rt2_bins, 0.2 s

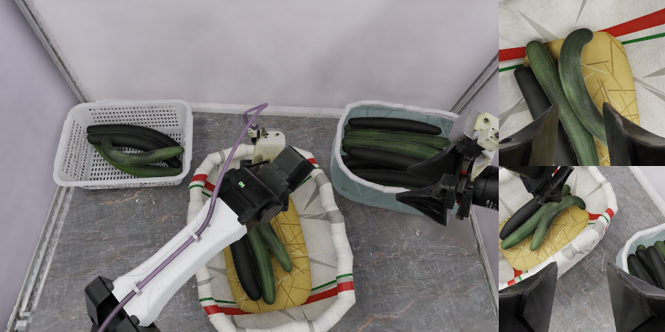R 313 -238 400, 48 77 -42, 86 -52 5, 50. L 378 -15 209, 62 -3 -79, -3 -100 1, 44. Camera 70 20 888, 49 -1 -87, 0 -100 1

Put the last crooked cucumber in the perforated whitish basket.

0 123 129 131 132 127 130 106 128 126 122 130 127 137 126
